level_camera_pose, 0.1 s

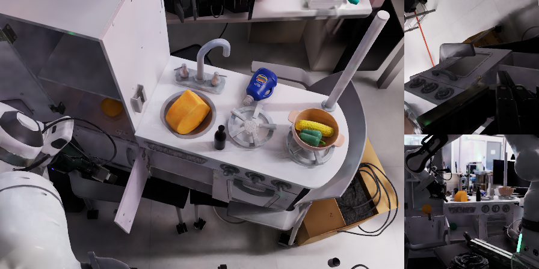R -232 858 303, 64 76 -14, -65 62 44, 0. Camera 904, 0 89 45, 100 0 0
R442715326564576486435562544000

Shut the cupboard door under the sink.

R431727327574565484437576517000
